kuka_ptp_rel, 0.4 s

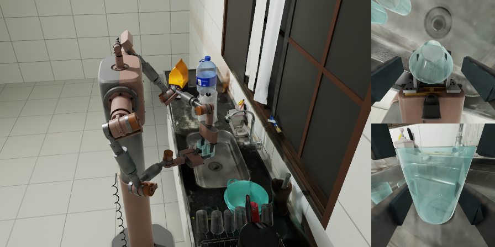R joints 107 -89 -146 -70 -74 25 95, 464 10 125, 88 44 -17, 44 -90 -1, 52. L joints -129 -108 153 -61 -29 95 -90, 469 11 174, -3 -2 -100, 46 -89 0, 78. Camera 111 -1550 1445, 12 82 -56, 99 -14 0

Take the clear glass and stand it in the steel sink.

R: GRIP(46.1)
L: PTP_REL {A1 0.20, A2 0.01, A3 0.10, A4 0.53, A5 0.05, A6 -0.60, A7 0.33}
L: GRIP(65.5)
